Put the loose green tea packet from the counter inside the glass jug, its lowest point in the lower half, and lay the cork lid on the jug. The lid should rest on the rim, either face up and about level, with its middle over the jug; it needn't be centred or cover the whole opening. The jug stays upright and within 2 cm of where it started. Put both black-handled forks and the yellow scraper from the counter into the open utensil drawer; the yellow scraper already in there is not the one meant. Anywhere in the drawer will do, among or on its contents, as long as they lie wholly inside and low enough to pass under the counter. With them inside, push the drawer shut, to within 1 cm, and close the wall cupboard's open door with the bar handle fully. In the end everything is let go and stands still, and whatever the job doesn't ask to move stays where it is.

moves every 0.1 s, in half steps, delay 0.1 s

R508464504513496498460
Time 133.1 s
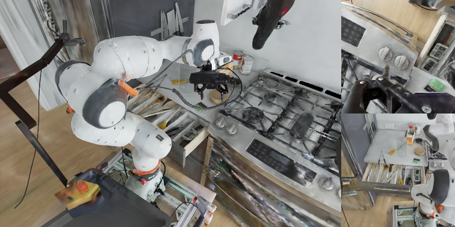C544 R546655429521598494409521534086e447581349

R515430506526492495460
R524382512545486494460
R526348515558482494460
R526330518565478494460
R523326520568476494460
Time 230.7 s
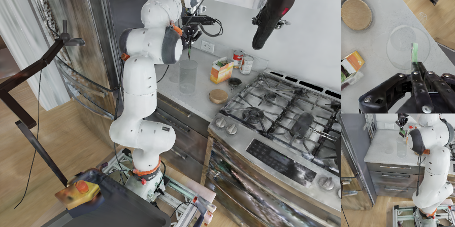C544 R524636523500600499400500493003e481581414

R499556488
R501562492
R501564492506500498496
R501564494506500498496
R501564494506500498496
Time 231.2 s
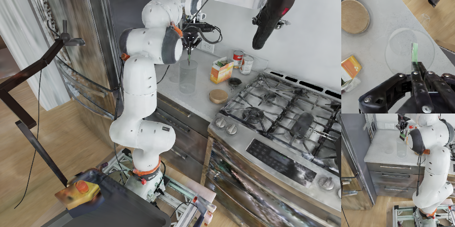C544 R525645522499600497400499493003e481581414

R499564496506498498496
R498566497506498498496
R497566500506498498496
R497568500506498498496
R496568501506498498496
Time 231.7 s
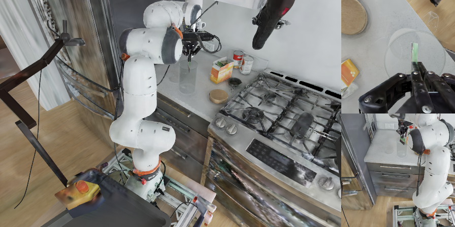C544 R525657522499600497400499493003e481581414

R496570501506498498496
R494570499506500498496
R494570499
R496564498
R496556498
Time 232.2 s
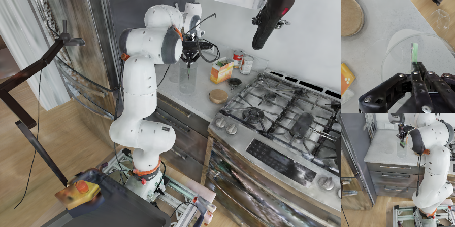C544 R525668522500600498400499493003e481581414

R494546499
R494540499
R496530501
R494522502
R495516504
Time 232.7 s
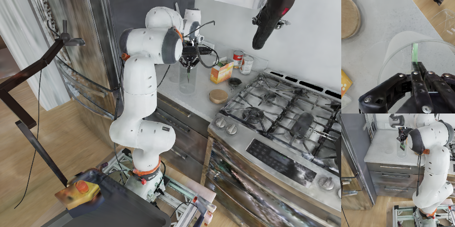C544 R525674521500600498400500493003e481581415

R495512504
R495512504
R495512504
R496510501
R498504497
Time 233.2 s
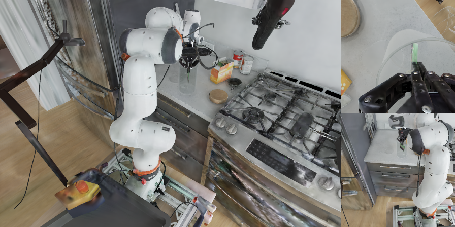C544 R525675522500600499400500493003e481581415

R499500496
R499496496
R499494496
R498494497
R498496497
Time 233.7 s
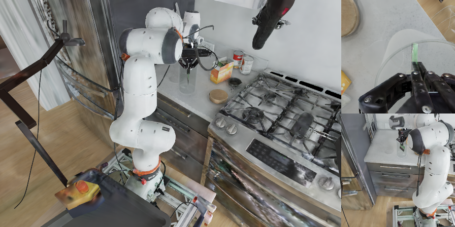C544 R525676521500600500400500493003e481581414

hold
hold
hold
hold
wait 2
R501500502500500500514
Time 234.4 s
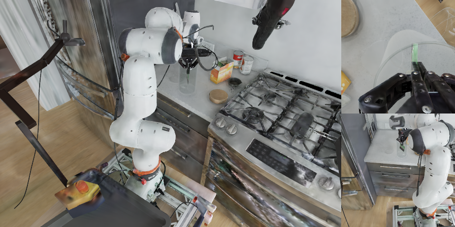C544 R524676521500600500400500493003e481580414

R501500502500500500508
R501500502500500500508
hold
hold
hold
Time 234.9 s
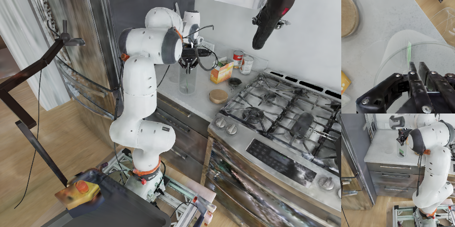C544 R524676521500600500400500493011e481580413

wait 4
R501478504
R500454507
R502420509
R500394503
R514374492497506502500
R528364481498512501500
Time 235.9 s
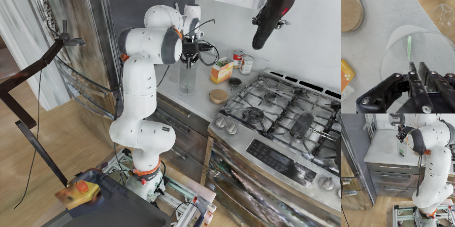C544 R525666523501600502400501493011e481580412

R572404469501532502500
R607446460504548502500
R631500455505560504500
R639534456507566502500
R630568468509566498500
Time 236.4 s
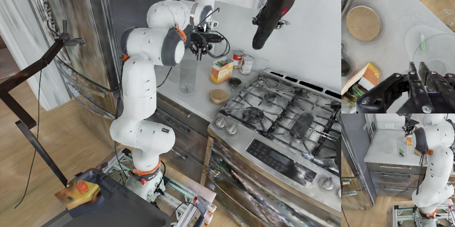C544 R542652517501600507401500515011e483579409

R619596476509566498500
R604618482508564497500
R596626485508562497500
R594630489506558495500
R594630492505556494500
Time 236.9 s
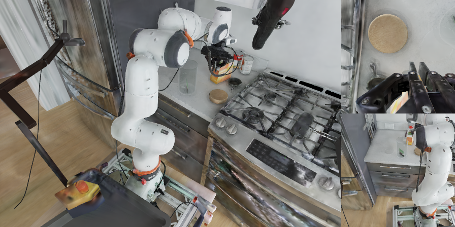C544 R564669512506599512415499553011e488581412

R596626498504552495500
R598622504501550494500
R587604510499542496500
R579584516499534496500
R554550519499522498500
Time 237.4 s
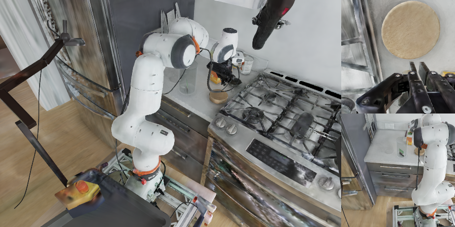C544 R581691510512599511435500576011e495588420

R536524518499512498500
R520506517499506498500
R514498515
R510498510
R509500508
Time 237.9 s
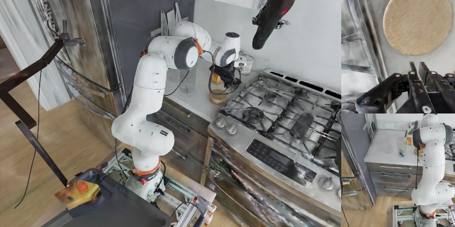C544 R585696511514598511440500580011e498592425

R506504505
R504504502
hold
hold
R494498499
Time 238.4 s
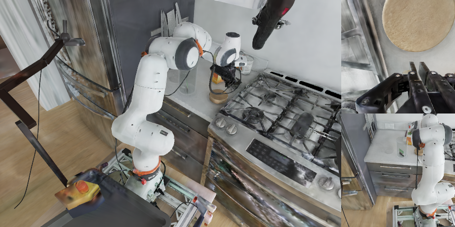C544 R587696512515598511441500580011e498593426

R494498499
R496498498
R498498497
hold
hold
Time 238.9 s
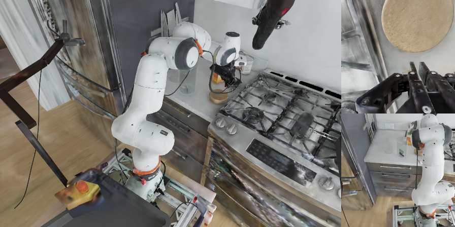C544 R587696512514599510441501580011e498593426

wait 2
R497500500500500500540
R499500498500500500540
R499502498500500500540
R499502498500500500540
R500510497500504500533
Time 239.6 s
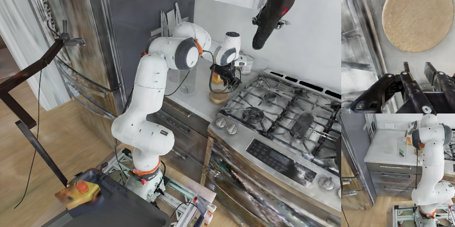C544 R587696512514599510441501580034e498593426

R503520498500510500525
R505530496500512500516
R508540497500510500508
R506544498502508499500
R508546501
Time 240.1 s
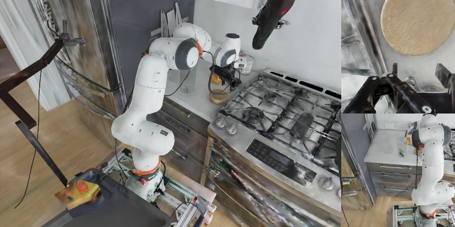C544 R586699512513599508445501583063e498594427

R508544504
R509544506504502495500
R508542504504500495500
R506540505505500496500
R506530505505500496500
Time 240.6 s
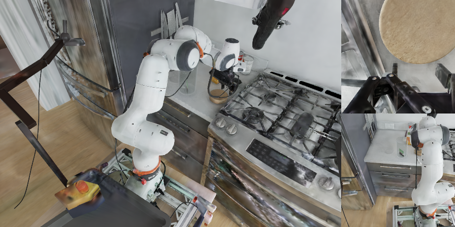C544 R587706511513599507446501584063e499596429

R505520506505500496500
R506512508506500495500
R506508508506500495500
R505508506505500496500
R502508506505500496500
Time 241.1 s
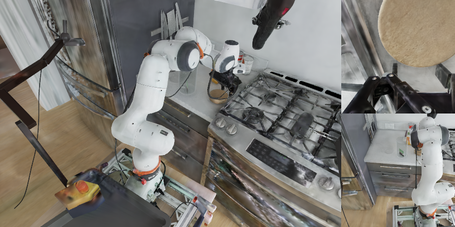C544 R587708511514599507446501584063e500597430

R501508504
R500506503
hold
hold
hold
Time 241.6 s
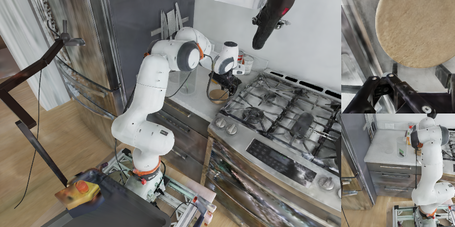C544 R587709512515598509446501584063e500597430

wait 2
R491498494
R482498489
R471498482
R462494476500498500500
R446490468500494500500
R431488461500490500500
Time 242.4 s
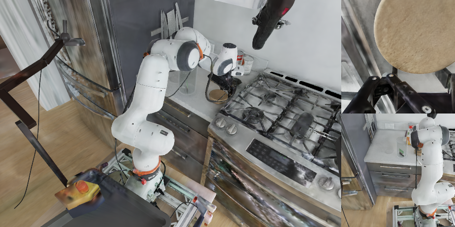C544 R585710511515598509446500584063e499596429

R421488454498486501500
R415488449497484500500
R415488446496482498500
R415488443496480498500
R414490442496480498500
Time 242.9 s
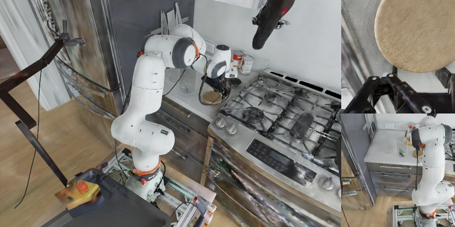C544 R574710506514598511442499582063e494590423

R415490443497480500500
R417490442497480500500
R418492444497480500500
R430490450498482497500
R439490455498484497500
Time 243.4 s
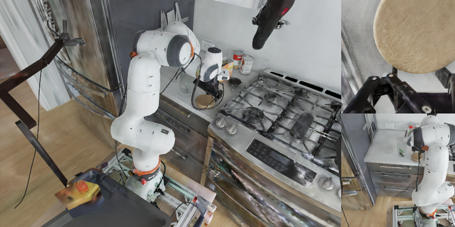C544 R561710499513598512436499577063e489583416

R450492463499486498500
R456492465497488500500
R463494470497488500500
R467494472496488498500
R474494479498490497500
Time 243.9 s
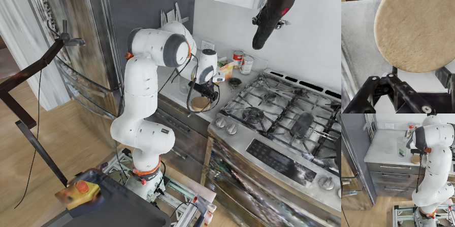C544 R554709495512598513433499574063e486580411

R481494482498492497500
R486494485499494498500
R489496488497494500500
R492496489497494500500
R492496489497494500500
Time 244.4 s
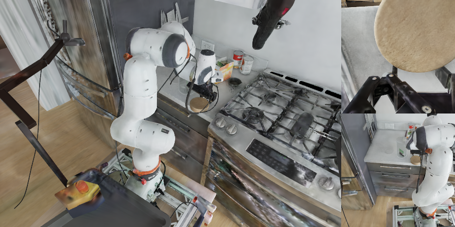C544 R552709494512598513432499573063e486579409

R492496489497494500500
R494496492
R497496492
R501498494
R502500496
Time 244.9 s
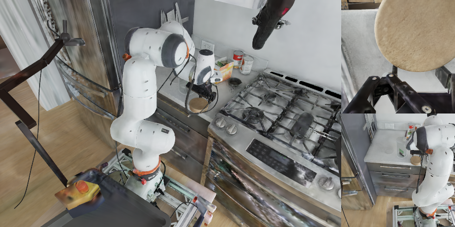C544 R551709493512598513430500571063e485579408

hold
hold
hold
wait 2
R504466505
R509430508
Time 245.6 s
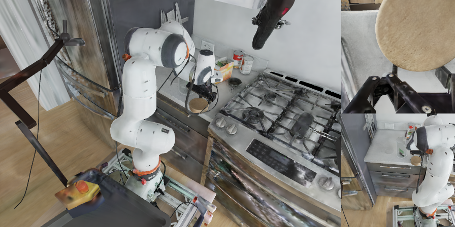C544 R551708492512598512429500571063e485578407

R504404492492488493500
R498392474486478485500
R483412448478466474500
R470436430475458466500
R453460423474454462500
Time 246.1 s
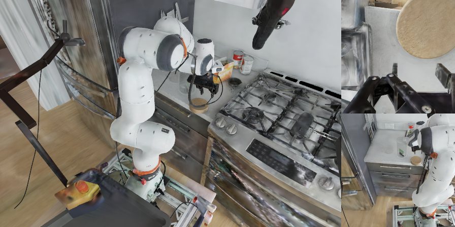C544 R552694487520598505420514558063e482575397

R440474423477454460500
R429478431479456456500
R422480439483456453500
R419482448487458450500
R420486453489460448500
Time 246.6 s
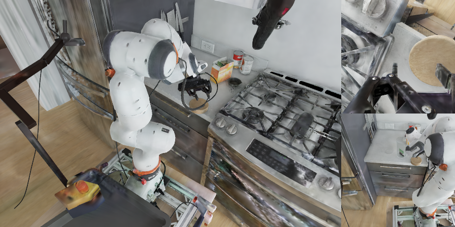C544 R543689474547588498415546526063e475572382

R425494459494462445500
R429500465495464444500
R435510473499464441500
R440520480501466442500
R447532489504466442500
